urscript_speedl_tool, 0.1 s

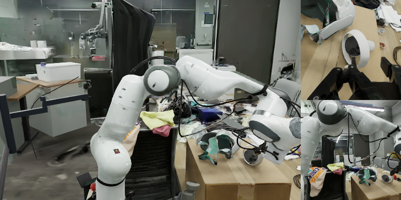R 483 525 1096, 3 62 78, 97 -21 13, 45. Camera 878, 0 26 97, 100 0 0

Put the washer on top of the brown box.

speedl(in_tool([0.008, -0.173, -0.087, 0.32, -0.11, -0.63]), a=5)
rq_move(163)
